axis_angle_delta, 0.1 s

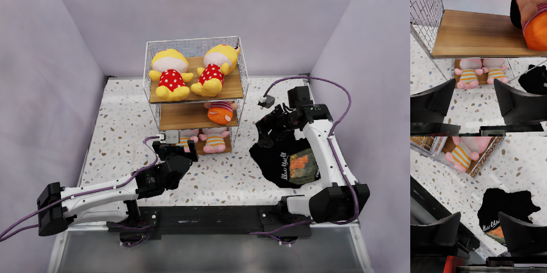R 259 -225 215, 31 48 -82, 68 -71 -16, 88. L 229 100 219, 97 -8 -23, -5 -99 15, 88. Camera -150 6 980, 47 0 -88, -1 -100 -1

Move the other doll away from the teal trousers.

right position: 0.0 0.0 0.0; rotation: -0.82 0.33 -0.46 0.1; gripper: 8.8
left position: -0.8 3.7 -3.9; rotation: 0.45 0.87 0.19 7.5; gripper: 8.9
